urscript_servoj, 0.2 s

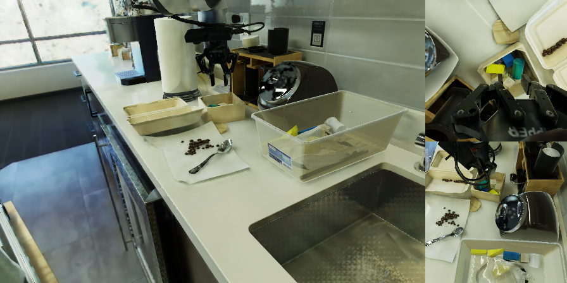R joints 1 48 22 -72 -21 119 -3, 731 197 132, 4 -2 -100, -47 88 -4, 41. Camera 79 -440 377, 61 65 -45, 70 -71 -6
servoj([0.0132, 0.8324, 0.3783, -1.2643, -0.3686, 2.0812, -0.0560])
rq_move(136)

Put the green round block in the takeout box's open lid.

servoj([0.0629, 0.9650, 0.3868, -1.1223, -0.3593, 2.0332, -0.0840])
